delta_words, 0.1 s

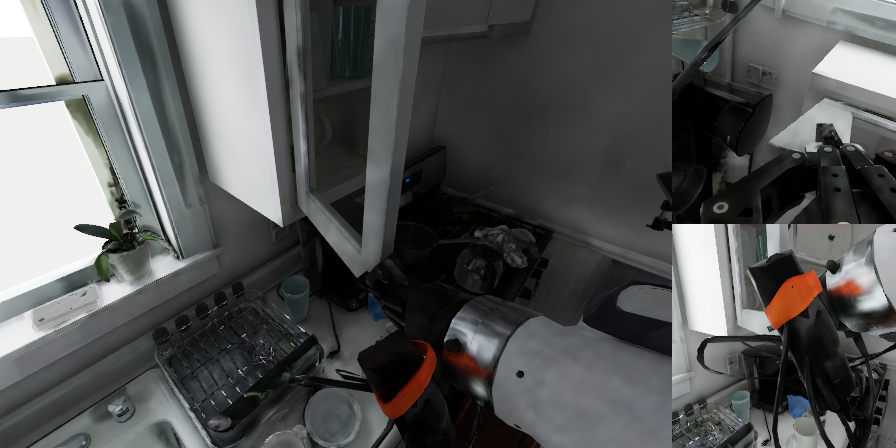R 41 307 315, -51 35 79, -40 -90 15, 0. Camera 855, 0 56 83, 100 0 0

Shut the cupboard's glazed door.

R right 44 down 6 away 27 cw 3 tipright 1
